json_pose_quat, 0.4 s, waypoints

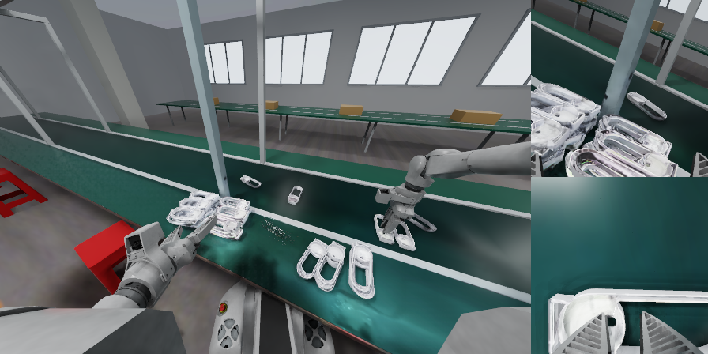R 344 -542 20, 0 1 -100, 93 -37 0, 27. L 215 256 207, 94 -2 -35, 10 -95 30, 119. Base. Camera -117 26 611, 84 0 -55, 0 -100 0
{"right": {"position": [0.344, -0.542, 0.020], "rotation": [0.003, -0.827, -0.562, -0.001], "gripper": 0.027}, "left": {"position": [0.215, 0.256, 0.207], "rotation": [0.098, 0.812, 0.128, 0.561], "gripper": 0.119}, "base": [0.000, 0.000, 0.000]}

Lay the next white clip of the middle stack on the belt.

{"right": {"position": [0.340, -0.539, 0.060], "rotation": [-0.001, -0.784, -0.621, 0.005], "gripper": 0.033}, "left": {"gripper": 0.118}}
